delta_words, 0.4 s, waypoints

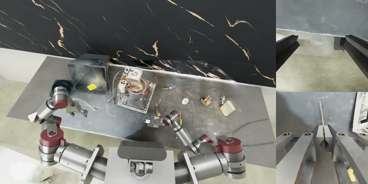R 79 1271 462, -35 88 32, 9 -30 95, 2. L -431 1068 434, 0 100 -2, 100 0 -6, 82. Camera 1308, 0 85 52, 100 -1 0

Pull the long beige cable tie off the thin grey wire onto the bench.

R right 2 down 9 near 12 tipnear 2 ccw 2 tipleft 1 close 2 L tipaway 0
